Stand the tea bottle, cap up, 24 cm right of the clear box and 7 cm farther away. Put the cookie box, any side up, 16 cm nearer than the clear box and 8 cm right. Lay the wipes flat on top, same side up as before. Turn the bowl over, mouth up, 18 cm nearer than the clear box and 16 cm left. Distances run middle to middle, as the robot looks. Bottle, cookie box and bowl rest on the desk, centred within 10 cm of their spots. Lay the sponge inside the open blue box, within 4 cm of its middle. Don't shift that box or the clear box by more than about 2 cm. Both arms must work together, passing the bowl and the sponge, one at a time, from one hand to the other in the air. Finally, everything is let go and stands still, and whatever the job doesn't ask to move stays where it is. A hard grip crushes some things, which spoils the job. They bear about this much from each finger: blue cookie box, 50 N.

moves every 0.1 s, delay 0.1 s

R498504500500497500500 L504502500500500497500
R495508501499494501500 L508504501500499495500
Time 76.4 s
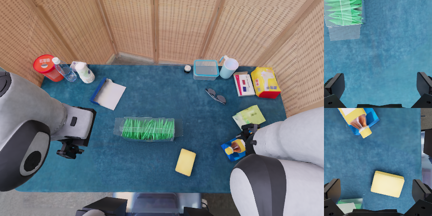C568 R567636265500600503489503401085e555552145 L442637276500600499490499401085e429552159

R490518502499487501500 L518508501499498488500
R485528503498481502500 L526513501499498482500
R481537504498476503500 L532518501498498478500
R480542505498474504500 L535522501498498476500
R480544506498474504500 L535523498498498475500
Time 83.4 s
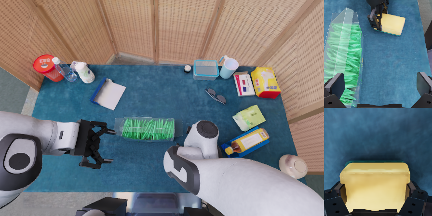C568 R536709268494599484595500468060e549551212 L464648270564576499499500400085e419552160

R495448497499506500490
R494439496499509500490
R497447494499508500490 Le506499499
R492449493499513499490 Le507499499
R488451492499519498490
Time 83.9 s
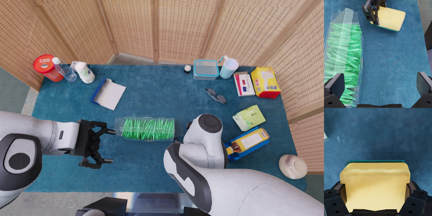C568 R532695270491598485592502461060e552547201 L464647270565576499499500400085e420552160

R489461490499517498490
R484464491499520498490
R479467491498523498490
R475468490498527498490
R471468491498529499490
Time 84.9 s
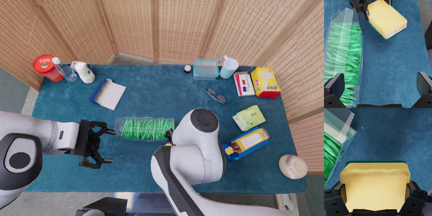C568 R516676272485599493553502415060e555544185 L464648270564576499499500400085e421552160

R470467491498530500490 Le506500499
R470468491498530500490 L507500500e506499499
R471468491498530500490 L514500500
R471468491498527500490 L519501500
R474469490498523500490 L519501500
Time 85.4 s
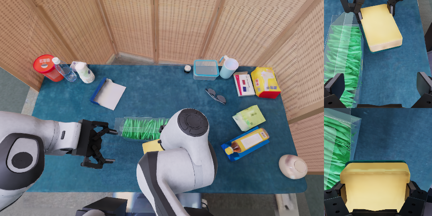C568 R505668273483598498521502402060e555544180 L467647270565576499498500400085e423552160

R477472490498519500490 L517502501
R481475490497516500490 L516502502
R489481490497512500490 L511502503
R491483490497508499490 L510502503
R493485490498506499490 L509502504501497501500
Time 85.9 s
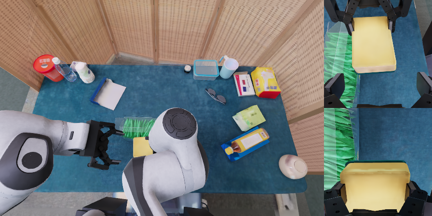C568 R498662273482598501505502400060e554544178 L471647269565576497496500400085e423551161

R493485490498504499490 L509502504501497501500
R493485490498504499490 L509503504501497502500
R493484490498503499490 L509503503500497502500e500500500
R493484490498503499490 L509503503500497502500e500500500
R494485490498503499490 L507503503500497502500
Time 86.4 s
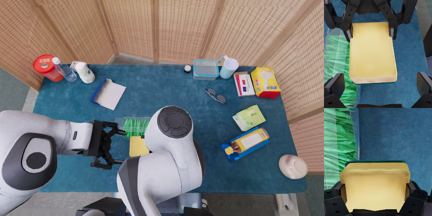C568 R495660273482598501504502400060e554544177 L474647269566575497496500400085e424551161

R496487489498503499490 L503503504500496502500
R498489489498503499490 L501503504500496502500
R500490489498503499490 L500502504500496501500
R500491489498503499490 L500502504501496501500
R500491489498503499490 L500502504501496501500
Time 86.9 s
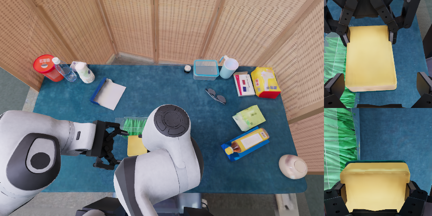C568 R494659273482598500503501400060e554544177 L475647269565576498497500400085e424551161

R500491490 L501502502500497501500
R501493493 L502503500
R503496497 L502503498
R504500499 L501502498
R505503500 L500501498
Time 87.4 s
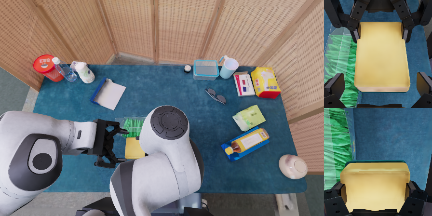C568 R493655270482598500501500400060e555544174 L475648270565576500499500400085e424551161

R504504500
R502504500
R501503500
hold
hold
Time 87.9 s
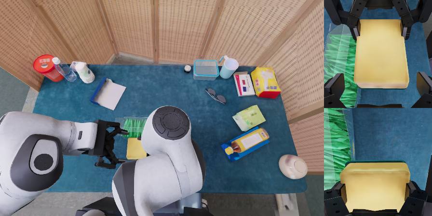C568 R494656270482598499501499400060e555544174 L475648270564576499499500400085e423551161

R499500502
R499500502
R499500502
R499500502
R499500502
R499500502
R499500502
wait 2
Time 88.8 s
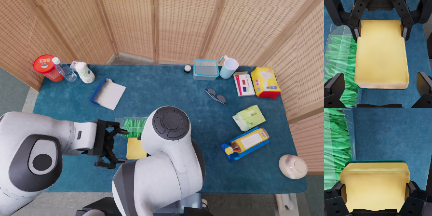C568 R494656270482598500501500400060e555544174 L475647270565576500500500400085e423551161

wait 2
L504506500
L508510500
L511515500
L514519502
L514521503
L514522504
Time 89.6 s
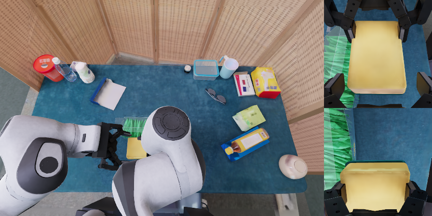C568 R494656270482598500501500400060e555544174 L478651269565576500500500400085e422551162

L510517505
L507512506
L504508506501500501460
L503505506501500501460
L503504506501500501460
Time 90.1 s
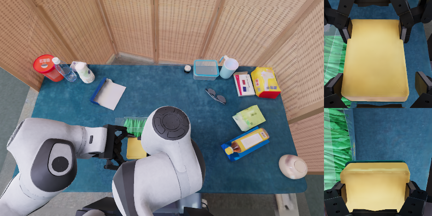C568 R494657270482598499501500400060e555544174 L480654269565576500500500400072e422550166

L504504504501501501460
R499498501 L504504501500501501460
R498498501 L504504501500502501460
R497497501 L502503501500501501460
R496496501 L501502501500501500460
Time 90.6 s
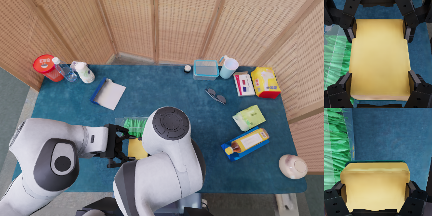C568 R495657270483599499501499400060e555544175 L481655270565576501501500400061e423549166

R496496501 L501502501
R496496501
R496496501
R496496500
R496496500501500501525
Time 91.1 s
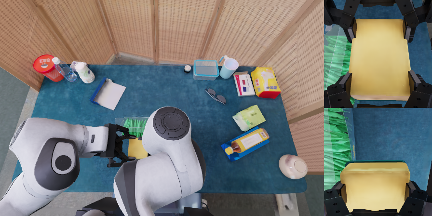C568 R495657270483599500501500400060e555544175 L481655270565576501500501400061e423549167

R496496500500500501525
R496496500500500501525 L501502500
R499498499500500500518
R505503497499500499509
R509507496 L499498502
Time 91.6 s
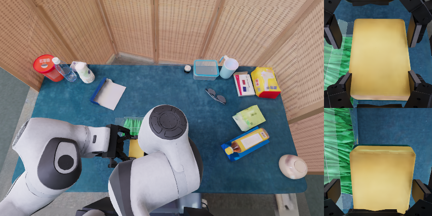C568 R491654272481598501501501400085e555544175 L481656269564577499499500400061e423549168

R510508495 L498496503
R510508495 L499495503
R509506496 L498496502
R507504498 L498497502
R504501500 L498498501
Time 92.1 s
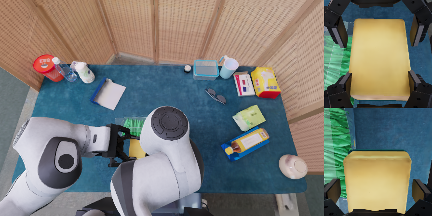C568 R493657270482598500501500400085e555544174 L482656270564576500499500400061e424549168

R502499500 L498498500
R503487501 L499499499
R505475501 L499499499
R516467505501496499500 L491498499
R525462509502493499500 L483497499
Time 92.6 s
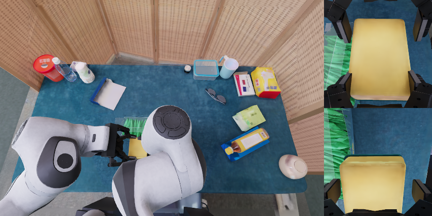C568 R495653270483598499501499400085e556545173 L481655270565576500500500400061e424549168

R530464511502491499500 L478497499
R536477513502488499500 L470497504500498501490e508502492
R540491515502485499500 L465497510500495501490e510500495
R543502516502483499500 L460496515499493501490
R531505512501487499500 L470497511499496501490
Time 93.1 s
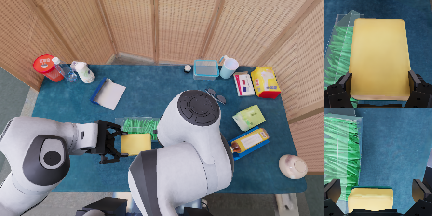C568 R509645275484599499514501401085e559545168 L471654274565576506508501400061e425549167

R532507512501486499500 L476498516499494500490
R533509513501485499500 L481500522499492501490
R539511515501483499500 L482502529498489501490
R530510513500487499500 L486503526498490501490
R532511513500486499500 L487505529498488501490
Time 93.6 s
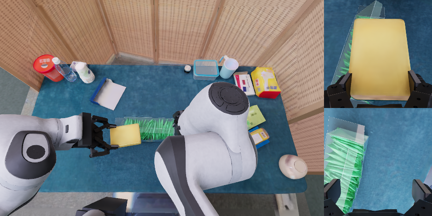C568 R523647279485599498529503404085e561545170 L463652282564576514519502402061e426548168

R534511513501485498500 L486506533498486501490
R540512514501483498500 L484506537498484501490
R531510513501487499500 L487505529497488501490
R533510512501487499500 L487507531497488500490
R536510511501486499500 L486509534497486500490
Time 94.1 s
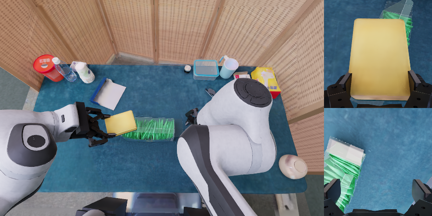C568 R536651281487599497543503410085e562545172 L458652292561576523534502406061e427546175

R541511512502484498500 L484511539498484500490
R532509511501487499500 L487511530498488501490
R534510509501487499500 L487514531498487501490
R536511508502486498500 L487515534498486501490
R543512507502485498500 L486517538498484501490
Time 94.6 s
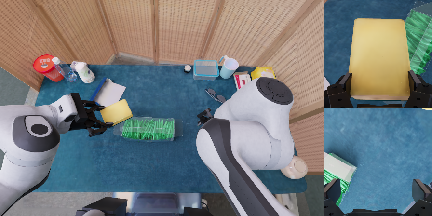C568 R549653282488599496556503417085e563545174 L452654302556575534550502413061e428545183

R534510507502489498500 L491516531498488501490
R535511505502489499500 L492520532497488501490
R537512503502488499500 L491524535498487501490
R542514501503486498500 L488528539498485501490
R534512502503489499500 L491525532498489501490
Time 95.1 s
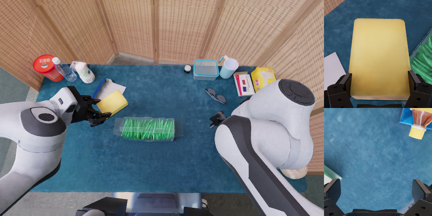C568 R564656281490599495567503426085e564545175 L447659313550575543565500424060e430544194

R535513500503489499500 L491529532499490502490
R537513499503488498500 L489532534499489502490
R542514497503487498500 L487536538500487502490
R533512499503490498500 L490531531499490503490
R535513498503490499500 L489533532499490503490
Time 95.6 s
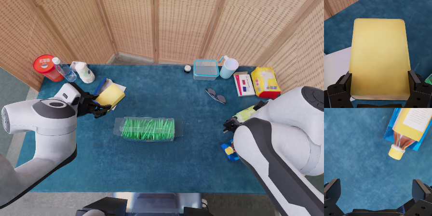C568 R578659278491599494575503434085e565545174 L442667323543575550577499436060e432546209

R537513498503489498500 L488534534499489503490
R543515496503488498500 L487536537499487503490
R535513498503490498500 L490531530499491503490
R537513497503490498500 L491533531499491503490
R539513497503489498500 L489534532499489503490
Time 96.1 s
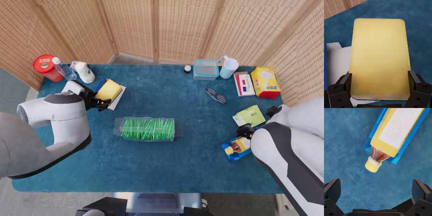C568 R590662274492600495582503443085e567545175 L437676333536575555585498447060e435550223

R544514496503488498500 L487536535499487503490
R535512498503490498500 L491531529499491503490
R537512498503490498500 L494527524499493503490
R540513498503489497500 L495523520499494503490
R546514496503488497500 L495520519499494503490
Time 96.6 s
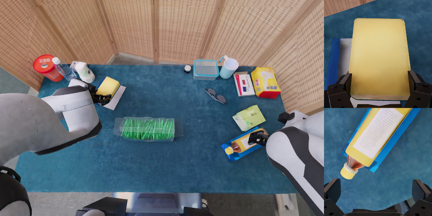C568 R603665271493600496588504452085e568545176 L433684341529575559591498459060e437555234

R538512498502490497500 L496516515499496503490
R540511498502490497500 L498513510499498503490
R543511499502489497500 L500510506499499503490
R550511498502488496500 L501508504499500503490
R542509500501490496500 L501506503
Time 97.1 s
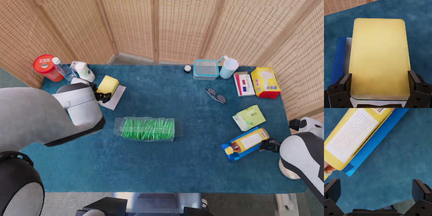C568 R616669266493600497593505463085e570545179 L432687344526576560592498462060e438558238

R544510500501490496500 L501506502
R545511500501489496500 L502506502
R551512499502488497500 L501505501
R542511500501491497500 L500503501
R544511500501491497500
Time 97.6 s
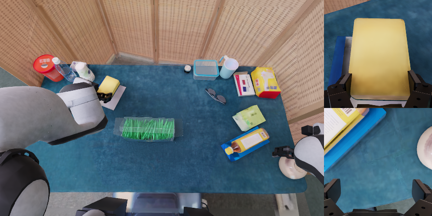C568 R630671262495600497596504474085e571545184 L433689345525577559592500461060e439559239

R545511500502490497500
R550512499502488497500
R543511500501491497500
R545511499501491496500
R547512500501490496500
